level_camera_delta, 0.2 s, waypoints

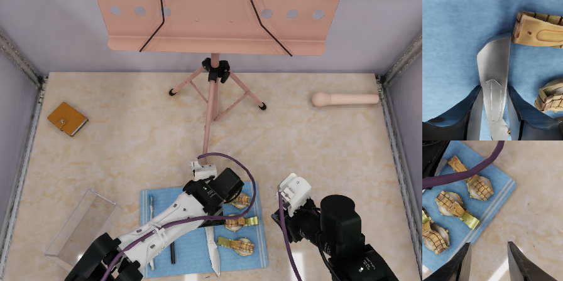R 157 764 139, -54 59 60, 74 0 67, 38. L -12 910 141, -2 99 16, 99 0 13, 24. Camera 929, 0 92 38, 100 1 0

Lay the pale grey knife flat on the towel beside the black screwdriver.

R500501499500500500501 L487489503498499502488
